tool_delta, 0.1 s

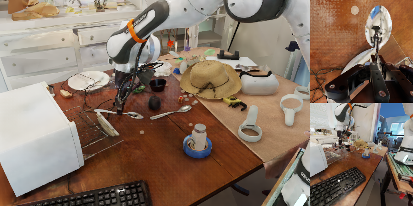R -137 579 818, -18 96 -20, -11 -22 -97, 10. Camera 694, 0 55 83, 100 0 0

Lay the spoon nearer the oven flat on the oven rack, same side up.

R451505490496493521491
